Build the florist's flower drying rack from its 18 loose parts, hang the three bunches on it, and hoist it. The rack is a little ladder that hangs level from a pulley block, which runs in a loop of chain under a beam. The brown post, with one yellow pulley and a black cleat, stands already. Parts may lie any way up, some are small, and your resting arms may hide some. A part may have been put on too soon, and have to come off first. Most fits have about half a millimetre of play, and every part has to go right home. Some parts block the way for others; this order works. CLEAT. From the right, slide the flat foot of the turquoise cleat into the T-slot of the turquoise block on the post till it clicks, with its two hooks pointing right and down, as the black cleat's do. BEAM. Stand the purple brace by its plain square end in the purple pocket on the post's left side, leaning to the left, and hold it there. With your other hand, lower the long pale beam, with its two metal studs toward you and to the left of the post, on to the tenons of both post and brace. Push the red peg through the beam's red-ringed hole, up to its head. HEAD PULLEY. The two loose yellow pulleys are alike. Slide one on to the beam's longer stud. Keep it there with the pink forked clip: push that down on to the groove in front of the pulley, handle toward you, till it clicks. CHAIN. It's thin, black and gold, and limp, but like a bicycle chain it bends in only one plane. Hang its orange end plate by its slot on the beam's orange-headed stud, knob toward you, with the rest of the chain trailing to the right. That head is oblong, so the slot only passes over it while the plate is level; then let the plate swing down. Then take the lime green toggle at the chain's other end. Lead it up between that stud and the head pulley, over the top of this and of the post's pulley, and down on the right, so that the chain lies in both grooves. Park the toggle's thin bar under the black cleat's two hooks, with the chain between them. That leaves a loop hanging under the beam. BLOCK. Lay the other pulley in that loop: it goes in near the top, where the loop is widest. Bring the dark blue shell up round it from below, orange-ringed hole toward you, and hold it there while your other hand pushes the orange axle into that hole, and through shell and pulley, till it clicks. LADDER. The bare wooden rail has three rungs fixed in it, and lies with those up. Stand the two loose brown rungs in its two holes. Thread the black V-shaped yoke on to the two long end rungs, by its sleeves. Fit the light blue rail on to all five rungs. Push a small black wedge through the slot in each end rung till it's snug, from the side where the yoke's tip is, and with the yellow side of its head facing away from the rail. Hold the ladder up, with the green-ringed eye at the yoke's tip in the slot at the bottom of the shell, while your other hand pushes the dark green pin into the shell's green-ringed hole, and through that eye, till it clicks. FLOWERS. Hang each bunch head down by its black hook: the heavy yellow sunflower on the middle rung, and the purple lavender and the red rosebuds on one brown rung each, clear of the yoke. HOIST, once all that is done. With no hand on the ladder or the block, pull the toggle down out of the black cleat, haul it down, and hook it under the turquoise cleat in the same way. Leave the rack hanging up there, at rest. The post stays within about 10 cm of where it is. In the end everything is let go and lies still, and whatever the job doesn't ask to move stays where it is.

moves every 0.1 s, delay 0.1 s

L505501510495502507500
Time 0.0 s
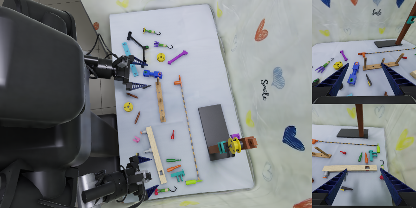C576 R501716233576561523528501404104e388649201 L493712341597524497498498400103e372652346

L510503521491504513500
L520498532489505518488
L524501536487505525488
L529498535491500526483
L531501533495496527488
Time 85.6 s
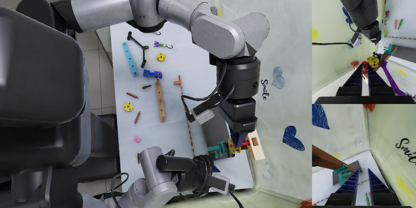C576 R557679231577563493479516404028e468671202 L555634253512570430488572569015e496604343

L505500502
L505500502
L505500502
L503500502
L502500501
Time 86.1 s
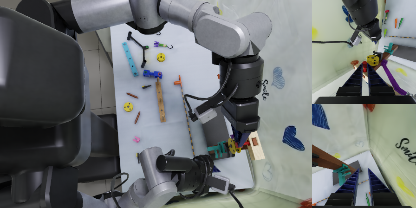C576 R557679231577563493479516404028e468671202 L557634253512570429488572569015e496604341

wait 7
L501499501
hold
hold
hold
hold
hold
L502500501
L503500501
L504500501
L504500501
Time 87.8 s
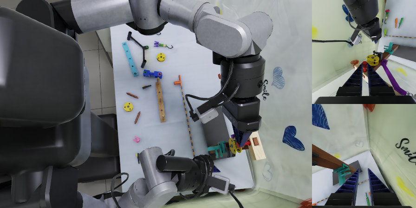C576 R557679231577563493479516404028e468671202 L558634253512570429488572569015e496604340

L504500501
L503501501
hold
hold
hold
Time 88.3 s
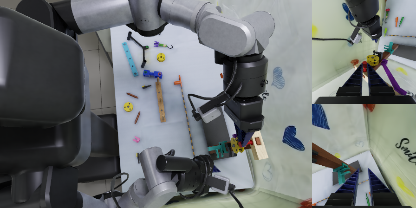C576 R557679231577563493479516404028e468671202 L559634254512570429488572569015e496604339

L499501500
L497501500
L497501499
L498501499
L498501499
L496500499
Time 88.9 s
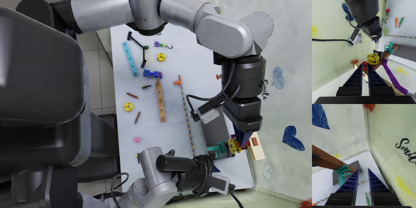C576 R557679231577563493479516404028e468671202 L558634253513570430488572569015e496604340

L496500499
L496500499
L497501499
L498501499
L498501499
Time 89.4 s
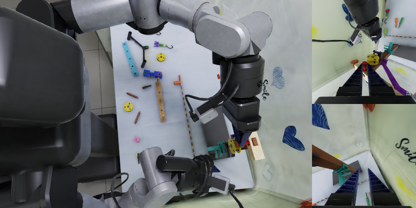C576 R557679231577563493479516404028e468671202 L558634253513570430488572569015e496604341

L498501499
L498500499
L498500499
L498500499
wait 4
L500500500500500501490
L501499500500499502490
L502499500
L503499501
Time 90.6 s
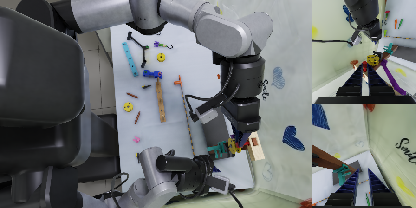C576 R557679231577563493479516404028e468671202 L557634253512570430487571569015e496604340

L503500500
L503500500
L503500500
L502500501
L502500501
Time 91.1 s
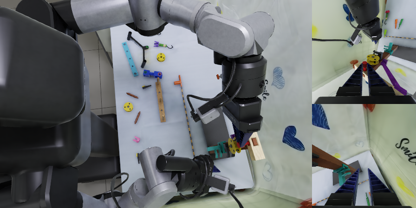C576 R557679231577563493479516404028e468671202 L558634253512570430486571569015e496603339

L502499501
L503499501
L503499501
L503499501
L502500500e499494500
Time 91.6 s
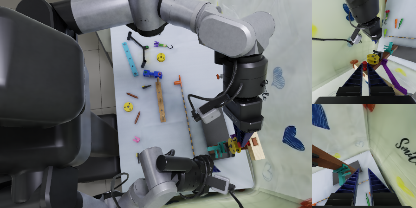C576 R557679231577563493479516404028e468671202 L559634254512570430486571569015e496603339

Le499494501
L502500501
L502499501
hold
hold
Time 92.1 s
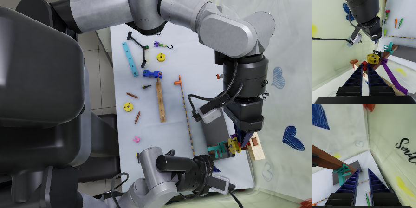C576 R557679231577563493479516404028e468671202 L559634254512570430486571569015e496602339

hold
hold
hold
hold
hold
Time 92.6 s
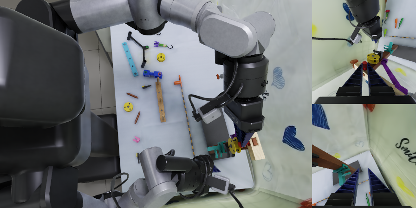C576 R557679231577563493479516404028e468671202 L559634254512570430486571569015e496602339

L501500500
L503500501
L504500501
L504500501
L504500501
L504500501
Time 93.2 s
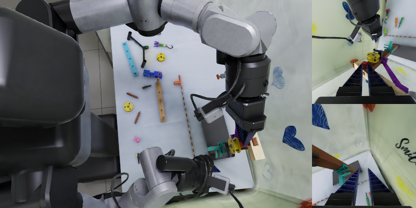C576 R557679231577563493479516404028e468671202 L560634254512570430486571569015e496601337

L503500500
L503500500
L502500500
hold
hold
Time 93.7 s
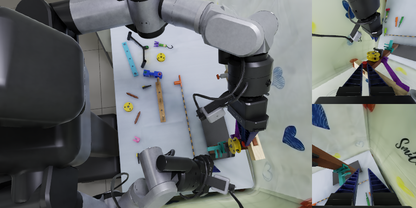C576 R557679231577563493479516404028e466672203 L561634254512570430486571569015e496601336

hold
R493510505506506497500 L501500500499500500514
R486520509511511495500 L501500500500500500508
R475533517518514495500 L500500500500500500505
R470537518523517494500 L498501499
R465540519526514497500e435506504 L494496504
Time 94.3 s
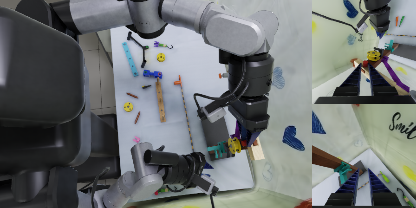C576 R553686234581558491466534412028e455677207 L562634254512570430486571569023e496601336

R464538517528512498500e438497495 L490491510
R462535513528510500506 L477490516500495504500
R460534514529509503506 L466493520500490508500
R461530512529508506500e453482487 L460504526501487510507
R460527511530506508500e462478479 L458512530500484512507e478492554
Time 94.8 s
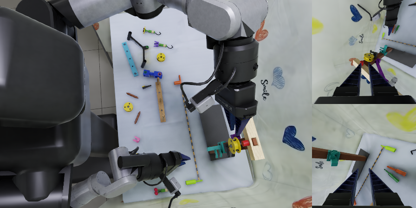C576 R532706244581558505449574457033e420674207 L552630262515570431471570565025e492600353

R460524510528505510500 L461520535499483512509e473494554
R460523508527505513500 L465524537498483511506
R461521509525504516500 L470528539496484511508
R460520509524504518500 L473529539495484510505
R461517511522506520506 L478532540495483510506
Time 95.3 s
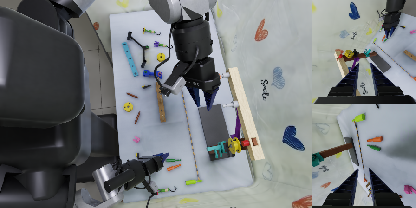C576 R511718251568566532429571503033e406664196 L536640282523570432437564545038e477599379

R460517511520506522506 L479533539494484510505
R461514514518506524500 L482535541493484510507
R461514513515508526500 L484535541493484510505
R462511517512510526500e491504516 L485536540493484510506
R462510519509511527500 L486536539493484510500
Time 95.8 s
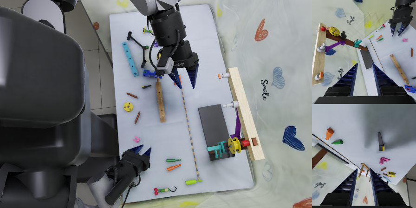C576 R492725258544575549410533530039e404658190 L528654301531566432419556517046e458601395

R475504515506508519500 L486537540493483510505
R487502510503504510500 L488537540493483510500
R493501506502503505500 L488538539493483510505
R496500504501502503500 L490538540493483510500
R497500502 L490539541494482511506
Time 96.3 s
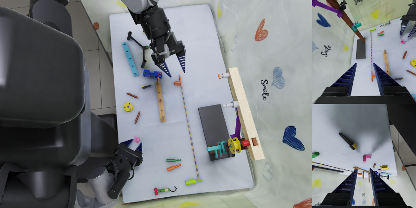C576 R480728265527581552410501544039e401661198 L522674324542563435410540480055e441600400

R499499502 L491539542494481510505
L490538540494481510506
L491539540494480510500
L491538539495479509505
L489540539495478510500
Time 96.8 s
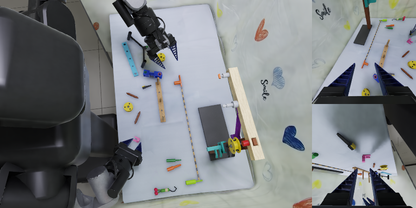C576 R480728265526581552410500544039e401661198 L518694345553564445419520445063e434603402

L489539538495478510505
L489539538496477509500
L488539537497475508506
L486539536497474508505
L484539535498472508506
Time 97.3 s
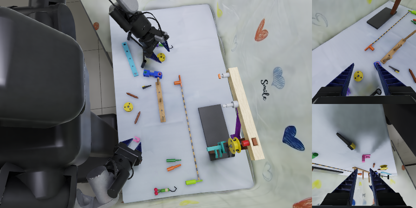C576 R479728265526581552410500544039e401661198 L513714365562570465448504414071e429612403

L484539535500471508500
L487527522500480505500
L491516512500488503500
L496509506500493502500
L498506503500496501500
